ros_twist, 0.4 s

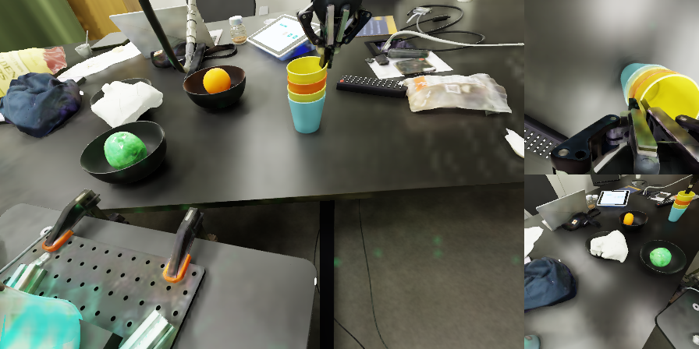R 558 -230 147, -7 13 -99, -43 89 15, 3. Camera 47 -296 361, 64 31 -71, 31 -94 -14

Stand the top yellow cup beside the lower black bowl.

twist: {linear: {x: -0.008, y: 0.003, z: 0.074}, angular: {x: 0.00, y: 0.00, z: 0.00}}
gripper: {position: 0.000}
